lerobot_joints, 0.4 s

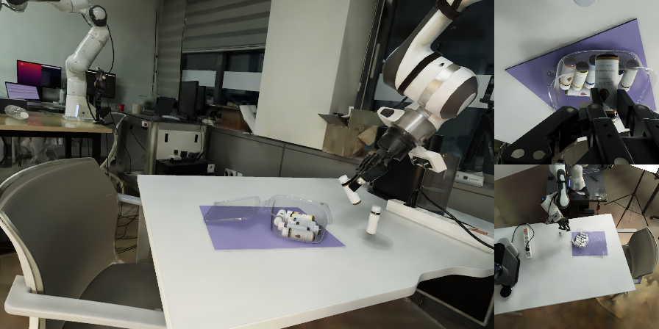R joints -39 28 22 -120 40 143 -117, 584 -84 145, 22 50 -84, -90 43 2, 22. Camera -5 384 302, 94 -29 -20, -26 -96 13
{"j1.pos": -38.6, "j2.pos": 28.4, "j3.pos": 22.0, "j4.pos": -120.3, "j5.pos": 39.9, "j6.pos": 142.6, "j7.pos": -117.2, "grip.pos": 25}

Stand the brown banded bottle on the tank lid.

{"j1.pos": -60.2, "j2.pos": 34.6, "j3.pos": 27.8, "j4.pos": -118.4, "j5.pos": 50.7, "j6.pos": 124.4, "j7.pos": -140.0, "grip.pos": 0}
